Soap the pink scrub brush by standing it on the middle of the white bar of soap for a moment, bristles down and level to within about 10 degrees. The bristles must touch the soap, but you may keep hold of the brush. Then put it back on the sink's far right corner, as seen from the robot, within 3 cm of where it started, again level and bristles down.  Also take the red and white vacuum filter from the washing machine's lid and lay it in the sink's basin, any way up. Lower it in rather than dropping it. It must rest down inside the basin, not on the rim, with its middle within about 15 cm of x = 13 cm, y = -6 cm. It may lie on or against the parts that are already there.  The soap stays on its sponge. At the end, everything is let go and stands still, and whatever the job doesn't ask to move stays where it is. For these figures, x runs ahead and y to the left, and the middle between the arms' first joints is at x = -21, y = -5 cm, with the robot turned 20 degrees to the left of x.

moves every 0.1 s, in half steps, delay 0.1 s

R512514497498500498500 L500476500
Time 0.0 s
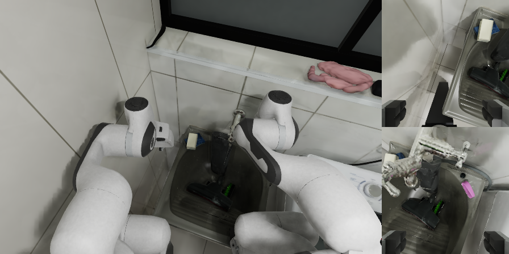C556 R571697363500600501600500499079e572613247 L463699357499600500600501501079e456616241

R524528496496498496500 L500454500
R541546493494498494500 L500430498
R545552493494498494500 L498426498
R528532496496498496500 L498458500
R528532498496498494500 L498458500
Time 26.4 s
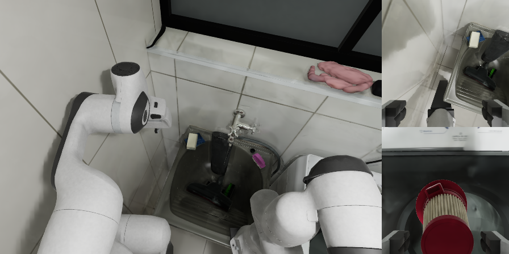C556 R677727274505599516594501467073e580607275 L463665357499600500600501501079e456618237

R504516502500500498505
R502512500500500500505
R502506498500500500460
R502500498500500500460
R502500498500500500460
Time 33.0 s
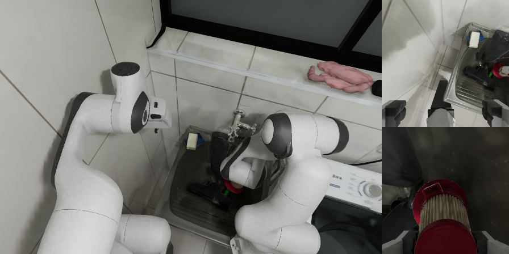C556 R571778354491599495598508479052e580624329 L463665357499600500600501501079e456618237

R498514500
R496514500
R498514500
R498512500
R500506500
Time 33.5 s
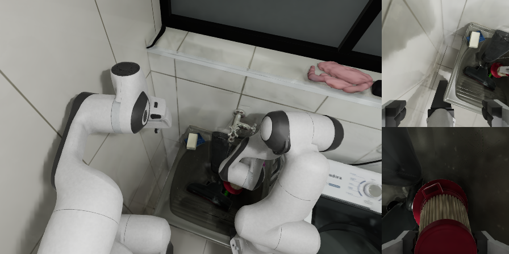C556 R570782354491599495598508479052e581628333 L463665357499600500600501501079e456618237

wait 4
R500500500
R500502500
R498506500
R498508500
R498510500
R500510502
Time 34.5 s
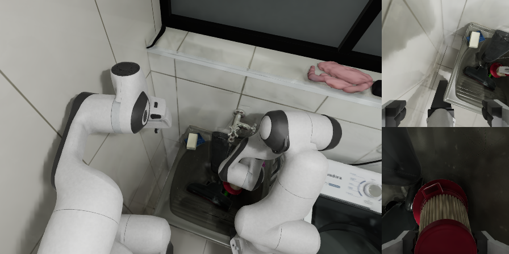C556 R570783354491599495598508479052e581629335 L463665357499600500600501501079e456618237

R500512502
R500512502
R498512500
R498510500
R498512502
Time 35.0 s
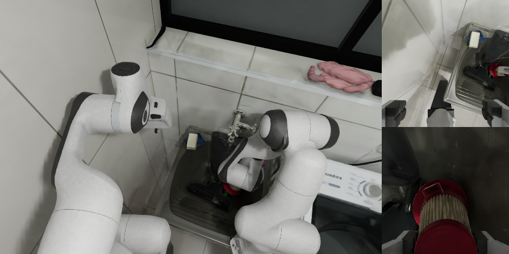C556 R570785354491599495598508479052e582631337 L463665357499600500600501501079e456618237

R500512502
R500508502
R498504500
hold
hold
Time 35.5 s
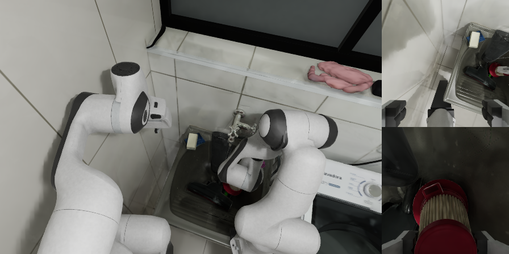C556 R570786354491599495598508479052e582633338 L463665357499600500600501501079e456618237

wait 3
R498502500500500500527
R498502500500500500527
R500500500500502500526
R502500502500502500507
hold
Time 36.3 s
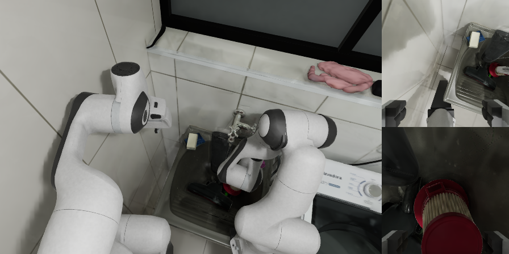C556 R569787354491599495597508479077e582633338 L463665357499600500600501501079e456618237

hold
hold
R504484500
R506470500
R512430503
R514402503
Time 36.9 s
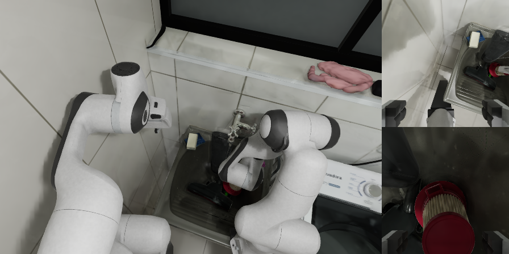C556 R571781355491599495597508479077e580627330 L463665357499600500600501501079e456618237

R522388503
R528394502
R528424502
R524444502
R512476499
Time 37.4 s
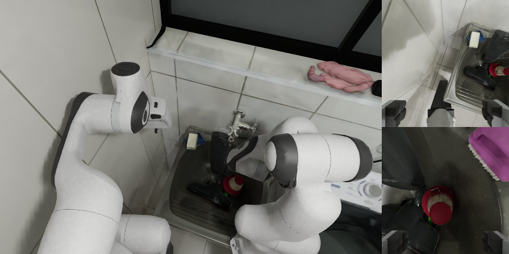C556 R577757356491599495597508479077e574610304 L463665357499600500600501501079e456618237

R504494498
R500504498
hold
hold
hold
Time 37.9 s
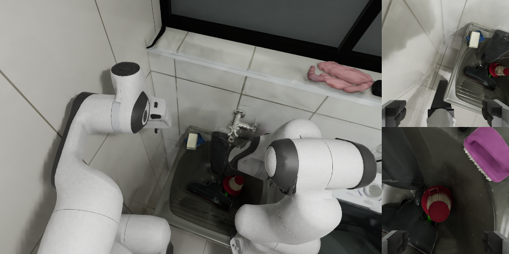C556 R578756356491599495597508479077e573609301 L463665357499600500600501501079e456618237

hold
hold
hold
hold
hold
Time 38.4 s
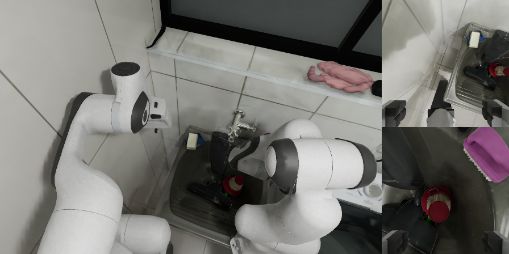C556 R578756356491599495597508479077e573609301 L463665357499600500600501501079e456618237

hold
hold
hold
hold
hold
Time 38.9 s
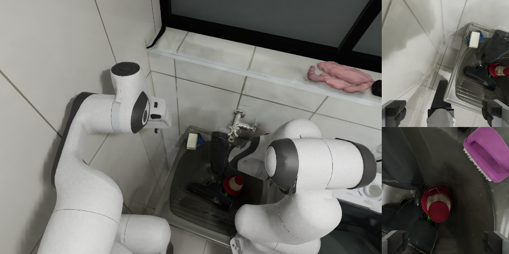C556 R578756356491599495597508479077e573609301 L463665357499600500600501501079e456618237

done
